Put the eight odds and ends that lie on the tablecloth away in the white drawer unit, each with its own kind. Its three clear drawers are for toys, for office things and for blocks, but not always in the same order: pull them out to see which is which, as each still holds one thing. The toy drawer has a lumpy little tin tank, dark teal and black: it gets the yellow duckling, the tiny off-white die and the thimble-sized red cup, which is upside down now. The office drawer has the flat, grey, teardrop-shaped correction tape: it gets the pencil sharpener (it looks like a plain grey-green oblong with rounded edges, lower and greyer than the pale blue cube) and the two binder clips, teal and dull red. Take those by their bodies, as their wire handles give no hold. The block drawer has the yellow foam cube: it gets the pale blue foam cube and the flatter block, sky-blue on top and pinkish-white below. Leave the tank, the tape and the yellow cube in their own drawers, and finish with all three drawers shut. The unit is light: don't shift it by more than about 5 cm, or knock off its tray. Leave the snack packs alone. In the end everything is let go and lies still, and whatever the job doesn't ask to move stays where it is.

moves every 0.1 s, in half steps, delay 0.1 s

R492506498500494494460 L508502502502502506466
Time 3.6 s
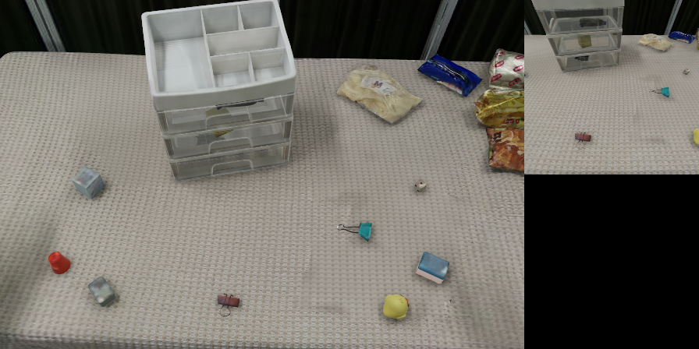C554 R603633333446575539497452588104e620562251 L402633340544577546498450586104e379565263

R484512497499490488460 L516502505503504514466
R466526496499478476484 L539504510505508526487
R452536494499468468505 L553506514508510538500
R438546493496460462500 L567508517510514544500
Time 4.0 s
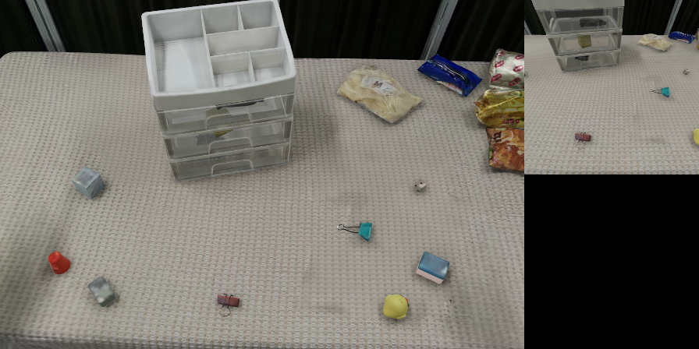C554 R597637333454583531477455586062e620563254 L408635342529583548512447584068e380567265

R434550491496458458500 L571510519512516547500
R431550489496456456500 L575510519512516549500
R431550489496456456500 L575510517510514550500
R432550491496458458500 L573510517510514548500
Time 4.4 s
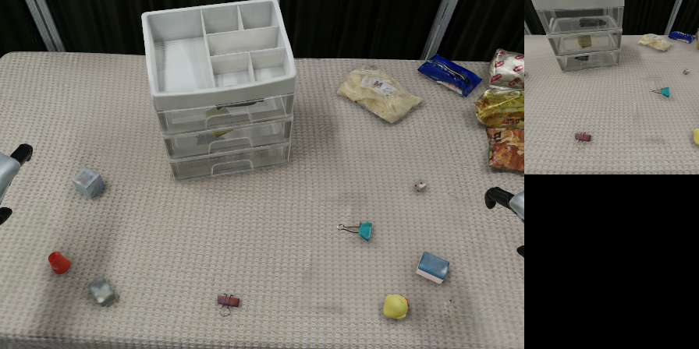C554 R584647331476595519440470574062e618563261 L421637345500584554541451577068e383573270

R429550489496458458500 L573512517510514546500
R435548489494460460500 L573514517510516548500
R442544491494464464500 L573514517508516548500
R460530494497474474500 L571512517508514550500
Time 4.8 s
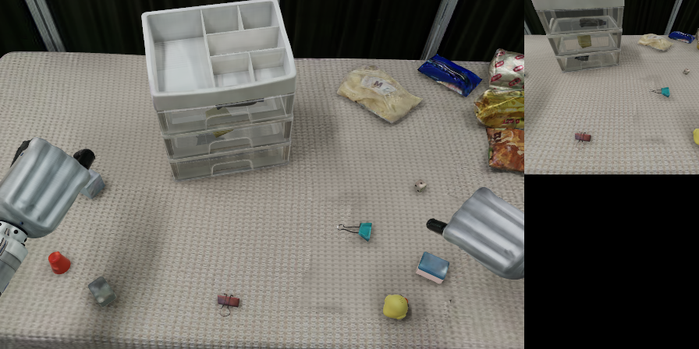C554 R572657330501599513416493554062e616562268 L434639349476575562565465568068e387580276

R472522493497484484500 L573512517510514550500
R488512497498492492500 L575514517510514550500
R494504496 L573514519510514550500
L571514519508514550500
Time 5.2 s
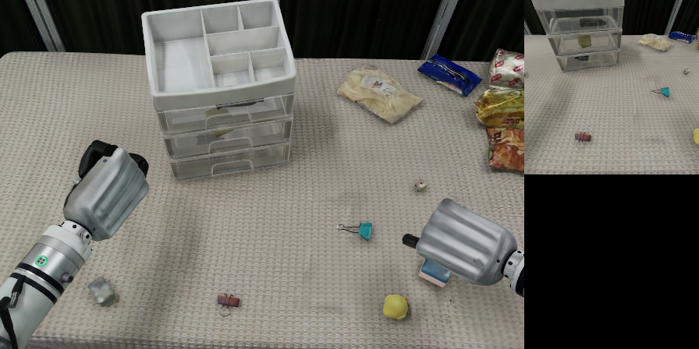C554 R568659329506599512412500548062e615562272 L448641353456555571580489559068e394586283

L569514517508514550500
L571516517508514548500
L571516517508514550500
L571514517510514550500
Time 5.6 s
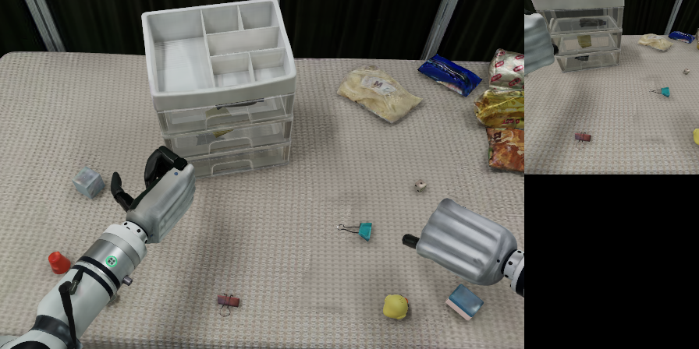C554 R568659329506599512412500547062e615562272 L462643357447530579585517551068e404591291

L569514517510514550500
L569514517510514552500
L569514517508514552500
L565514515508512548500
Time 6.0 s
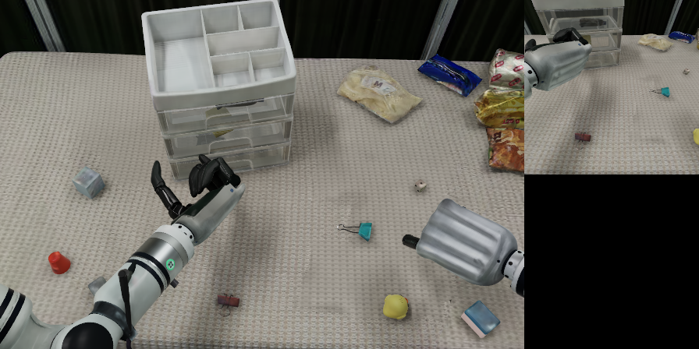C554 R568659329506599512412500547062e615562272 L475645360449502586577545545068e417594298

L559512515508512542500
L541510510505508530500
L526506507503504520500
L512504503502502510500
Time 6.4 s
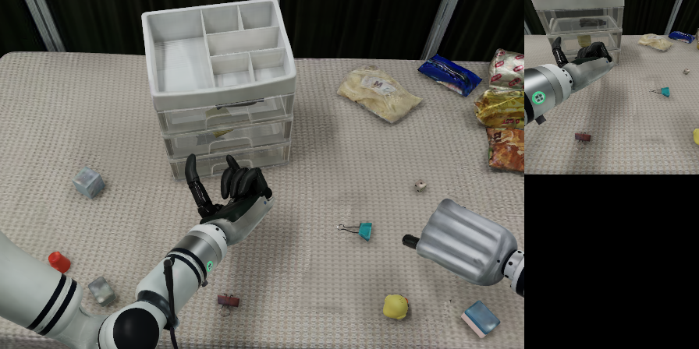C554 R568659329506599512412500547063e615562272 L484647362456487589567561542068e426594302

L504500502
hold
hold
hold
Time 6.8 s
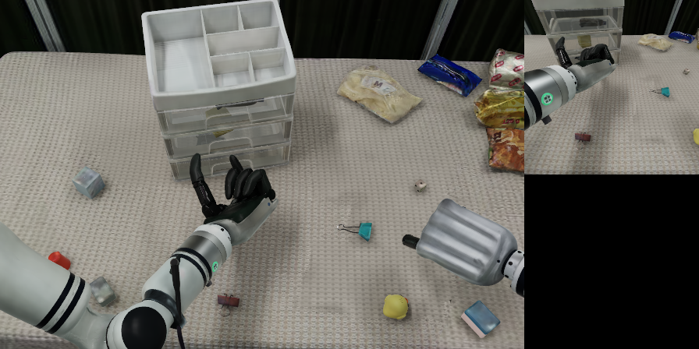C554 R568659329506599512412500547063e616562271 L485647363456486589567561543068e428595303

R508500490498508502500 L501502514500494500500
R513502477498516504500 L499506526500490500500
R532504454494532506500 L498506536500490498500
R543504436490544510500 L498506538498492498500
R551506428486550511500 L497502532
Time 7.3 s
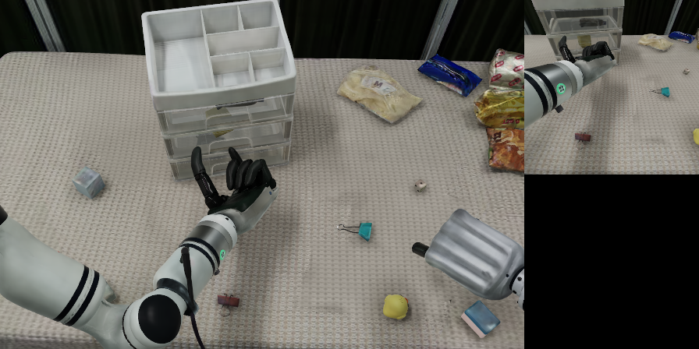C554 R573660320504600507422499563063e618563263 L484648369450486586564561547068e430595303

R553504429488550511500 L497502524
R540502446492538508500 L497492514
R528504463494526504500 L498482506
R513502483498512502500 L502482502e505482514
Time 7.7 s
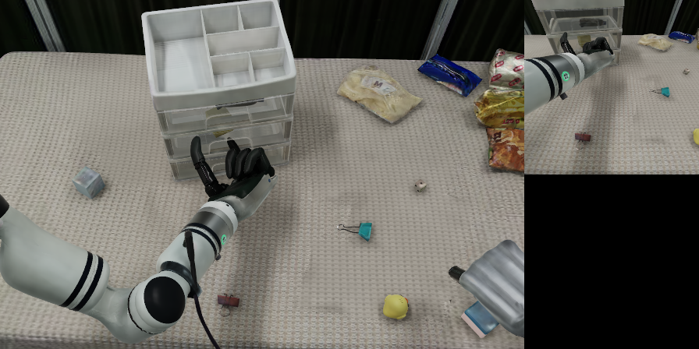C554 R581660309500600500441500581063e620564252 L484647372450487586564561547068e431593305

R506500494 L500486502e507484514
L500488494
L501488488
L506492460504508500500
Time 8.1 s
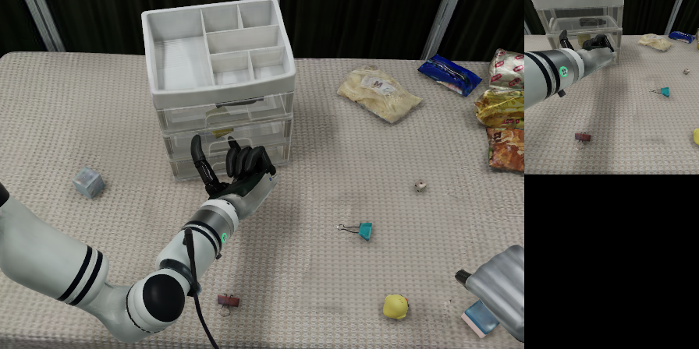C554 R581660308500600500443500582063e620564251 L484646370450488586564561546068e430591306

L509494438504516500500
L510496421502528500500
L510492417502536500500
L508492420502538502500e464476504
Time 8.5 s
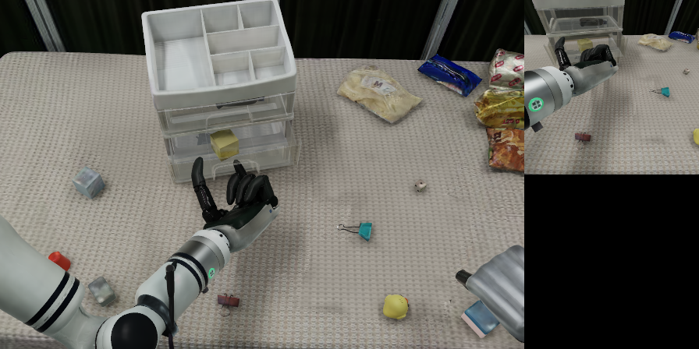C554 R581660308500600500443500582063e620564251 L486646355466487593572561534068e426591305

L508494424502538500500e472478505
L506494448502526500500
L503496468502516500500
L502510490
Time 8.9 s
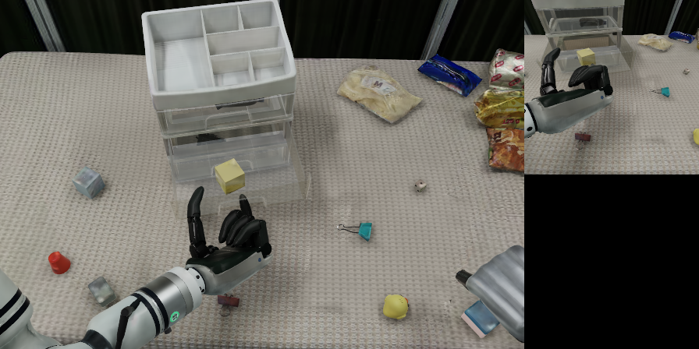C554 R581660308500600500443500582063e620564251 L488646344485487598577561520068e422589305

L500526500
L500522496
L501516488500504502500
L505504472500514500500
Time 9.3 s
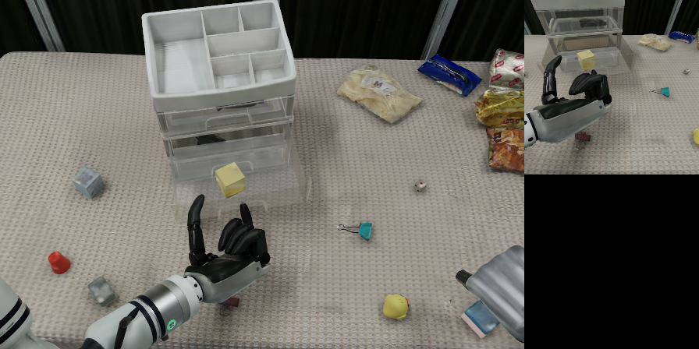C554 R581660308500600500443500582063e620564251 L488649343487486598577561519068e421590304

L504498458500522500500
L503500470500516502500
L500502490
hold
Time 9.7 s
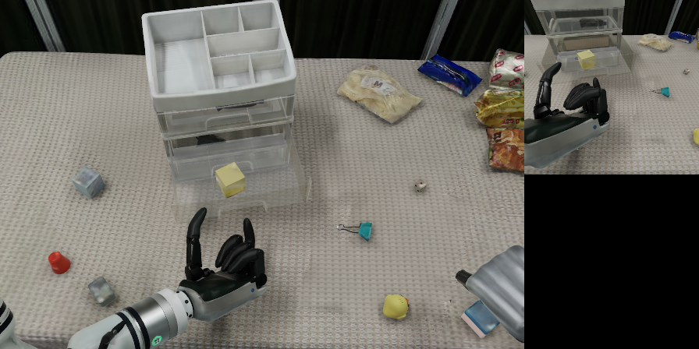C554 R581660308500600500443500582063e620564251 L489649337496486599579561511069e420589304

hold
R500516500 L492492498496498494487
R500532500 L484482497491494488487
R500546500 L468462495487490475494
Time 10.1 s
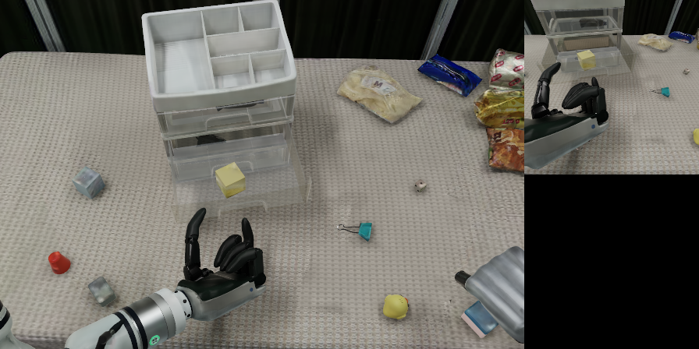C554 R581663308500600500443500582063e619567251 L487648337494489599581558511058e418588304

R500552500 L456448494480486465500
R500538498 L446436493478482459500
R498522498 L442432491476480455500
R498508500 L438446501476476457500
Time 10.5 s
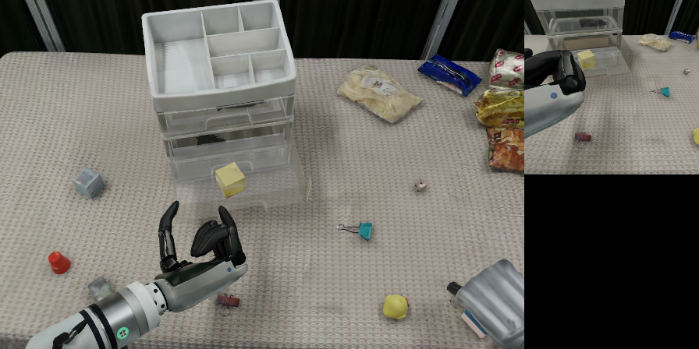C554 R581671308500600500443500582063e618573251 L478636335482510598593534513058e409583302

L436460511474474459500
L435486527472470463500
L434504541472466467500
L432522549471462469500
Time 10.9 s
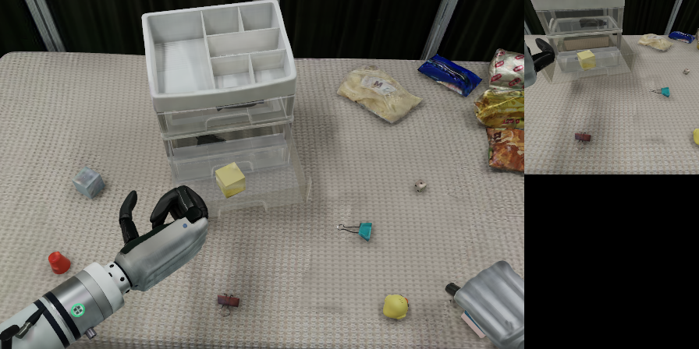C554 R581671308500600500443500582063e618574251 L465633340469537588595512529058e402577299

L434526553471462469500
L434528553471462471500
L432530555469462471500
L434532553469464469500
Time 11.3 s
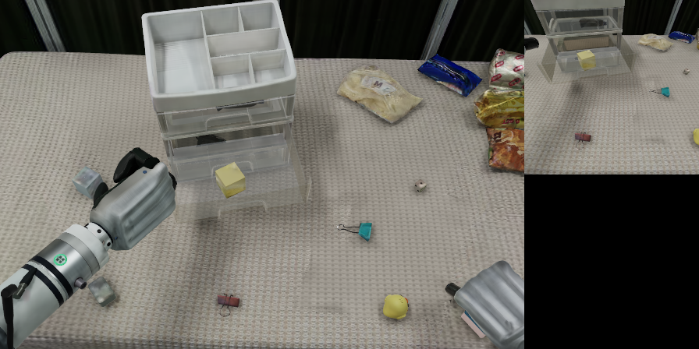C554 R581671308500600500443500582063e618574251 L452640350460564566585500553058e399572298

L438530551471466471500
L442534547469468469500
L446538545468470467500
L446540545468470467500
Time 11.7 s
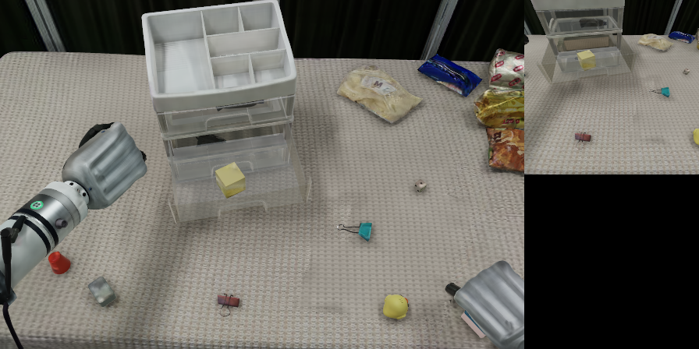C554 R581671308500600500443500582063e618574251 L440648359466586539570495572058e396565298

L448542542468470467500
L454536538471474469500
L458534534473476471500
L467526526481484481500
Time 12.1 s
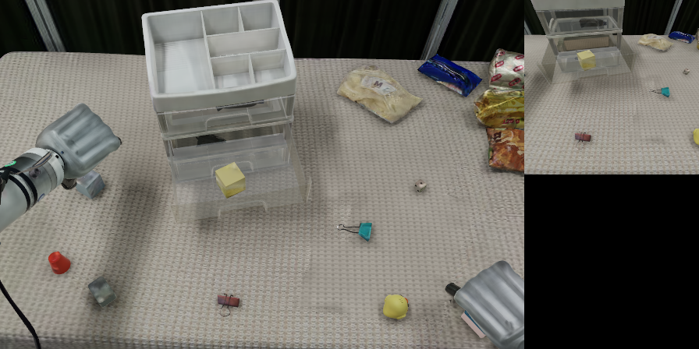C554 R581671308500600500443500582063e618574251 L432656366484598513553498585058e395560297

L475518517487490489500
L490508506494496494500
L496500502
L500500500
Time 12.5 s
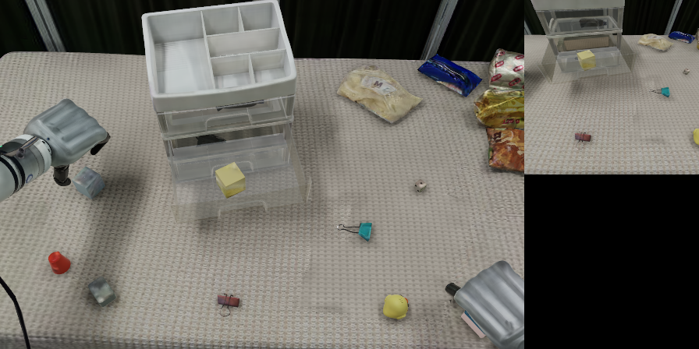C554 R581671308500600500443500582063e618574251 L429658368488599507549500587058e394560297

hold
R502500500500500500468 L498516500
R502500500500500500468 L500534500
R500500500500500500487 L500552498
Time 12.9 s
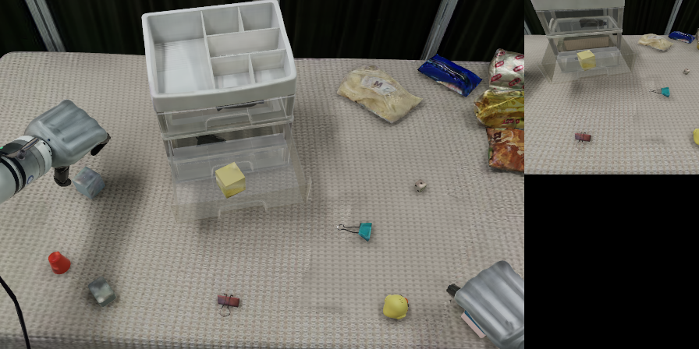C554 R581671308500600500443500582039e618574251 L428661369488599507549500587058e395563297

L500560498
L500544496
L502526496
R500474500500500500506 L500510500
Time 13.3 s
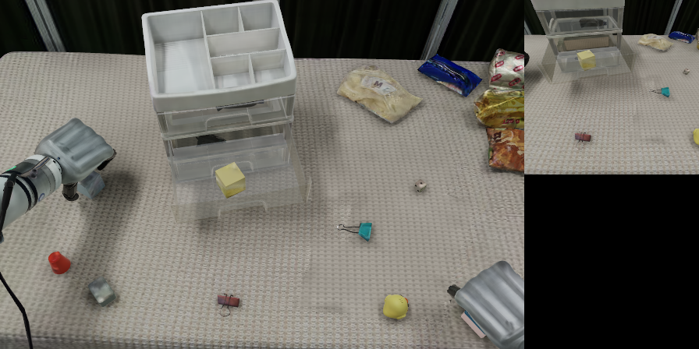C554 R581671308500600500443500582039e618572251 L429669368488599507549500587058e396570296

R500450500 L498504500
R502438502
R502438504
R500462504
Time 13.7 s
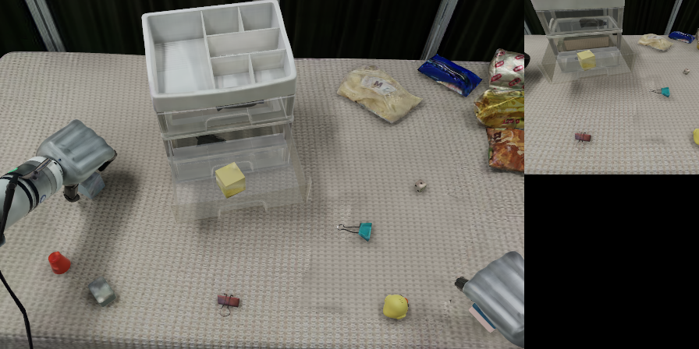C554 R581660308500600500443500582039e620566251 L428670368488599507549500587058e396571296

R500488502
hold
hold
R484494509500498502500 L500500500500500500467
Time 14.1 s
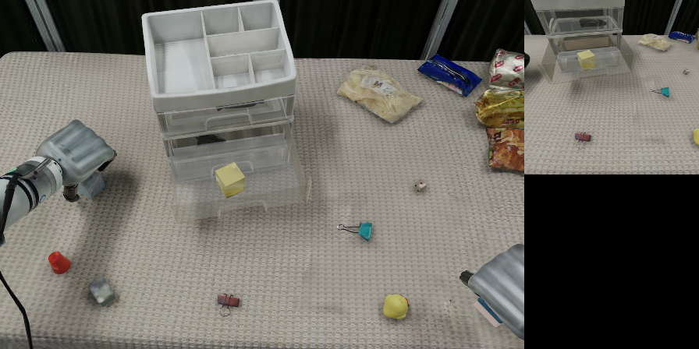C554 R581659308500600500443500582039e620562251 L428670368488599507549500587058e396571296

R471488519500494502500 L500500500500500500467
R440476539500484504500 L500500500500500500488
R418470554502478506500
R399460567502474506500
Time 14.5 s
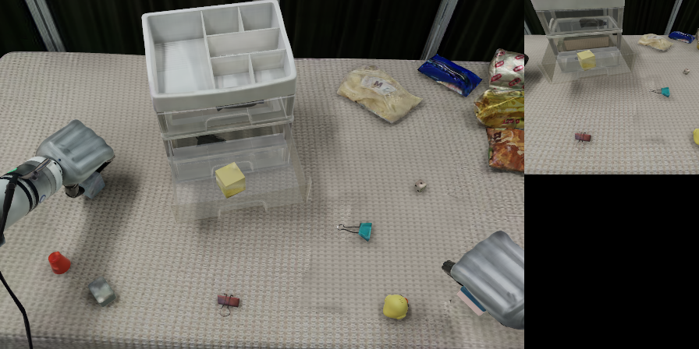C554 R571655315498600501435498576039e619561258 L428670368488599507549500587030e396570296

R391458569502474506500
R385454573504474510500 L500476500
R387454573504476510500 L500450500
R389452575506480510500 L502434504
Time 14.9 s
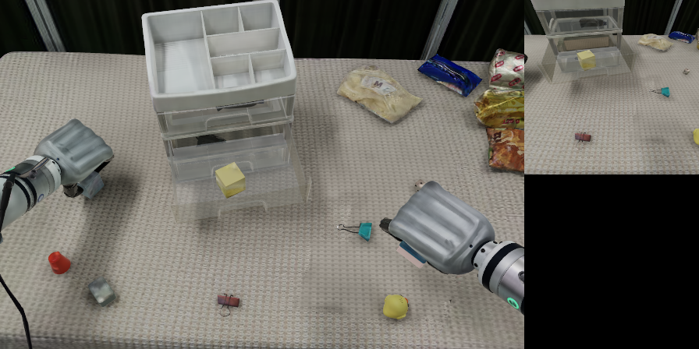C554 R550646329493600502423493564039e615560272 L428666368488599506549500587030e395567296

R389450577509482512500 L502434504
R391458577508484510500 L502460504
R392464579508484506500 L502486504
R385480577506486498500
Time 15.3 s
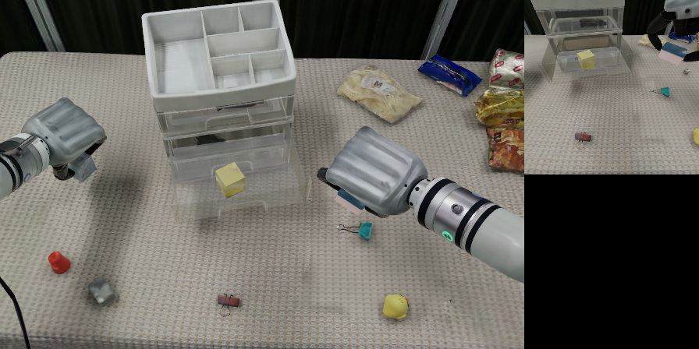C554 R528638345486599507417485554039e605559288 L428657369488599507549500587030e394559296

R384490579506490492500
R391510569502492492500
R403522563502492492500
R434546543502494492500
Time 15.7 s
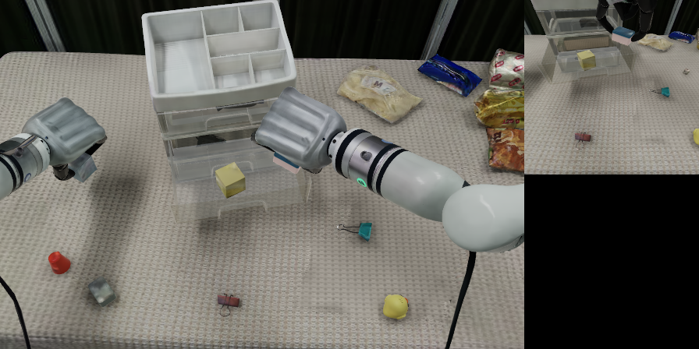C554 R508639360493599509413489549039e589562302 L428657369488599507549500587030e394559296

R453558526502496496500
R480564511
R490554504
R498536502
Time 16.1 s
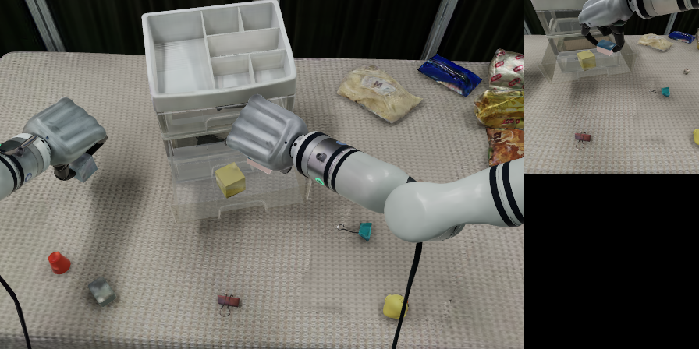C554 R502650364494599510412490547039e580569305 L428657369488599507549500587030e394559296

R498520500
R498508500
R500504498
hold
